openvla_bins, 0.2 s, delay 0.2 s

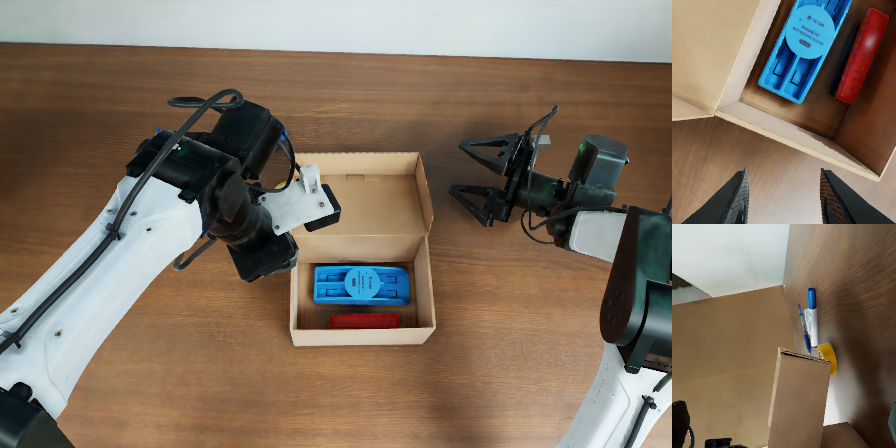R 190 -82 829, -90 -34 28, 3 58 81, 98. L -69 37 691, 30 35 89, 44 78 -45, 34. Camera 811, 2 -40 -91

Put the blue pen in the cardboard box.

128 128 128 128 128 128 255 117 113 134 131 120 113 87
